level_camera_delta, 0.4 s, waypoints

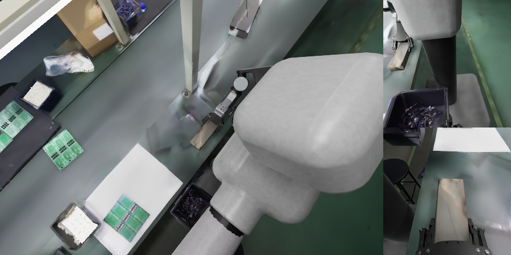R 85 853 210, -51 58 -64, -78 0 62, 62. L 51 788 -170, 41 64 65, 79 11 -60, 2. Camera 873, 0 97 25, 100 0 0

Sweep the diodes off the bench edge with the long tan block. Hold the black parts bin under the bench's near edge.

R500500500500500500459 L445498530501491500498
